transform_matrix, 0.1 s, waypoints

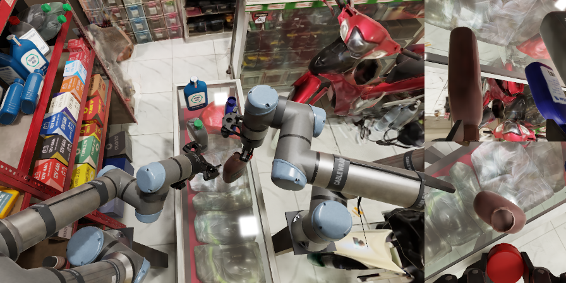R 244 -155 245, 0 0 -100, 87 -50 0, 38. L 267 -32 203, 46 -59 -66, 85 50 15, 87. Camera -113 -11 1025, 47 -3 -88, -9 -100 -2
right matrix: 0.498 0.867 -0.004 0.244 0.867 -0.498 -0.001 -0.155 -0.002 -0.003 -1.000 0.245; gripper: 0.038
left matrix: -0.243 0.854 0.460 0.267 0.633 0.499 -0.592 -0.032 -0.735 0.147 -0.662 0.203; gripper: 0.087

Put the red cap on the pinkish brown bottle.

right matrix: 0.502 0.865 -0.005 0.245 0.865 -0.502 0.003 -0.156 0.000 -0.006 -1.000 0.245; gripper: 0.000
left matrix: -0.350 0.860 0.370 0.232 0.600 0.510 -0.617 -0.062 -0.719 0.006 -0.695 0.127; gripper: 0.088
